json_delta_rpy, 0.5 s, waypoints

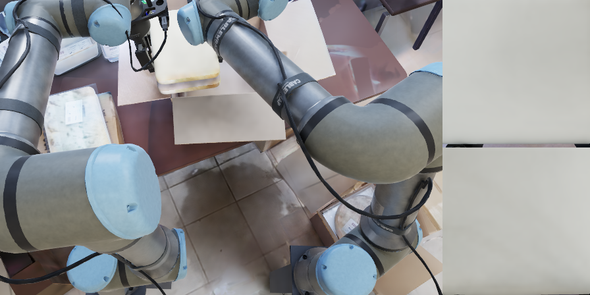R 577 29 250, -6 17 -98, 98 20 -3, 87. L 538 202 254, 1 -15 -99, -98 -21 2, 87. Camera -46 -9 1005, 39 1 -92, 3 -100 0

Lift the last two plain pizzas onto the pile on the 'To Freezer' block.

{"right": {"position": {"x": -52.3, "y": 113.4, "z": 0.9}, "rotation": {"roll": 1.1, "pitch": -0.2, "yaw": 4.5}}, "left": {"position": {"x": -61.5, "y": 100.3, "z": 2.0}, "rotation": {"roll": -0.1, "pitch": -0.1, "yaw": 3.9}}}
